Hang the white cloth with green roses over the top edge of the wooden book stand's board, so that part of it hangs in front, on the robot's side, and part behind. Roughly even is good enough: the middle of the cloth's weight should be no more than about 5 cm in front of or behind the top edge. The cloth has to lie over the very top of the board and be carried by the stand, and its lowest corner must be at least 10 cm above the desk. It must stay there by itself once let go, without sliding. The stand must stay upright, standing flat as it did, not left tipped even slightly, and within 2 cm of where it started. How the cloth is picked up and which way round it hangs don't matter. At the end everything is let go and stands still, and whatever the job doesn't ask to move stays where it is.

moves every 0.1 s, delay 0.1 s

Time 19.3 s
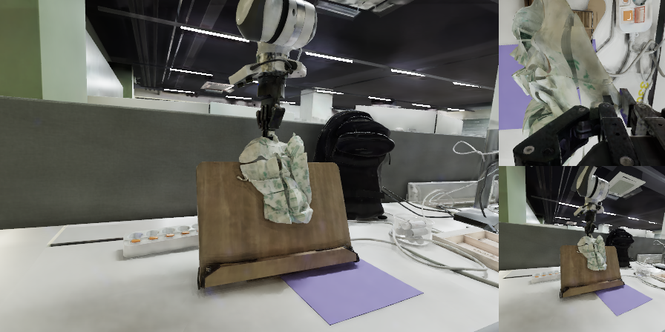C506 R510504421499600500463500593016e556408313

R493527521
R494520517
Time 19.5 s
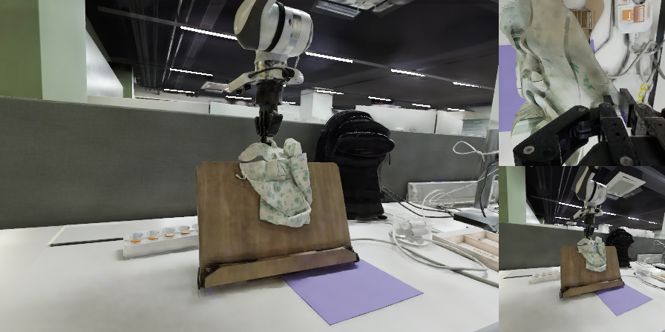C506 R509508422500600498463501593015e554410316

R495521516
R495521515
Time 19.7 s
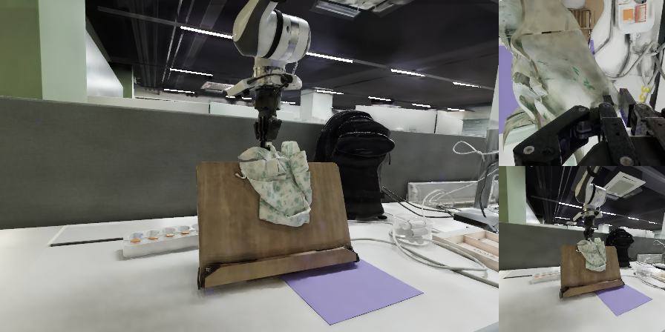C506 R509511423500600498463502593015e554412317

R495521514
R495516513
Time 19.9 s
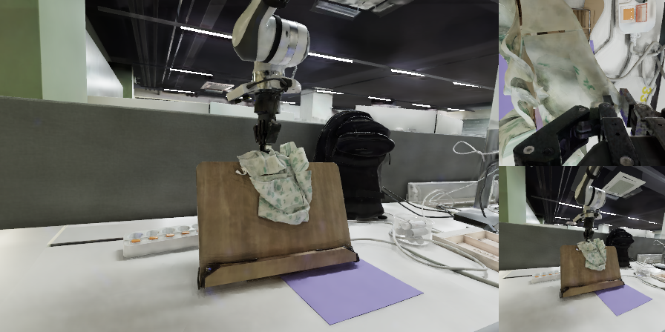C506 R509513423500600498463502593015e553413318

R496515511
R496513511
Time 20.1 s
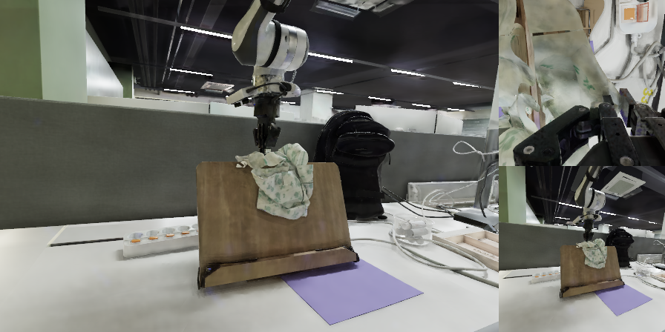C506 R509515424500600498463502593015e553413319

R496514510
R497515509
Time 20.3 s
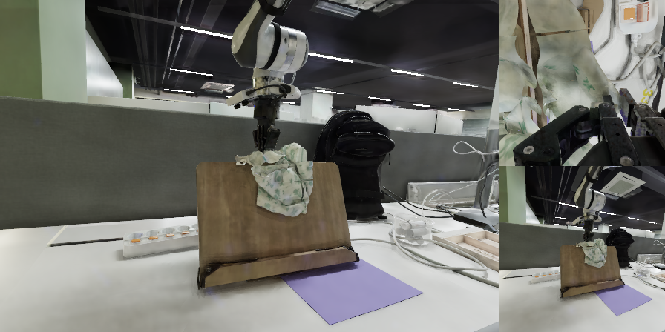C506 R509516424500600498463502593015e552414319

R497515507
R498516506
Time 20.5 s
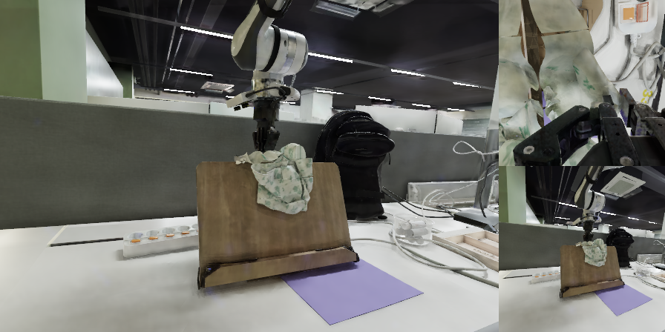C506 R508518424500600498463502593015e552414320

R498513506
R498511505
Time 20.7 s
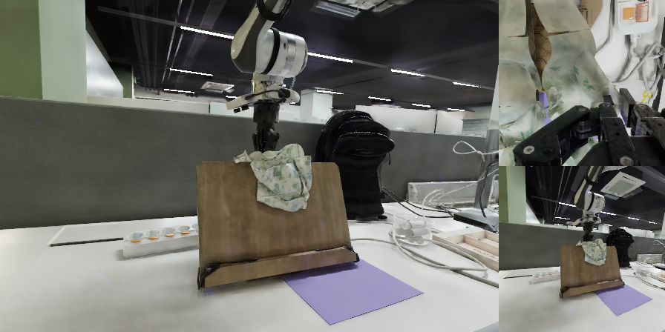C506 R508519425500600498463502593015e552415320

R498508505
R498506505
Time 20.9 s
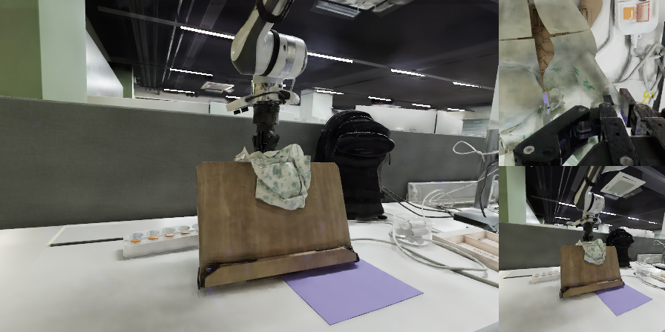C506 R508520425500600498463502593015e552415320

R498506504
R498506504
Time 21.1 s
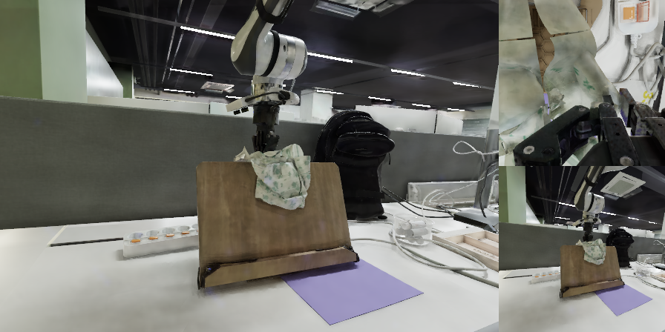C506 R508520425500600499463501593015e552415321

R499505503
R499504502
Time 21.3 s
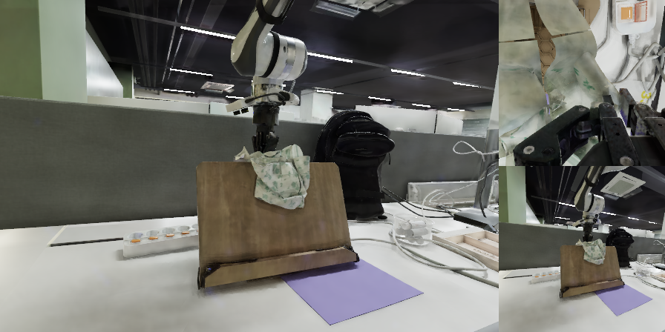C506 R508520426500600499463500593015e552415321

R499502501
hold
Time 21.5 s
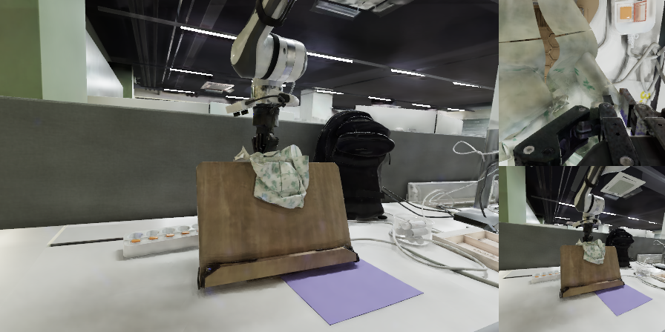C506 R508521426500600500463500593015e552415321

hold
hold
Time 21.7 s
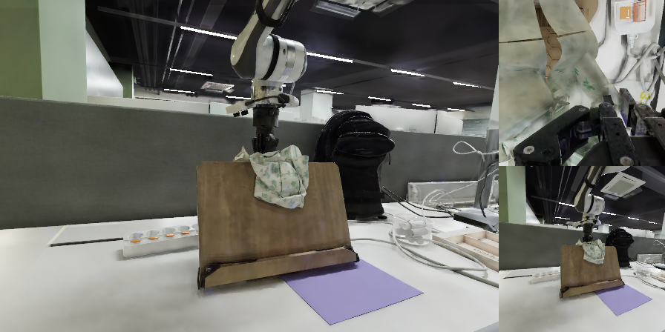C506 R508521426500600500463500593015e552416321

hold
R500499499500500499521
R500499499500500499521
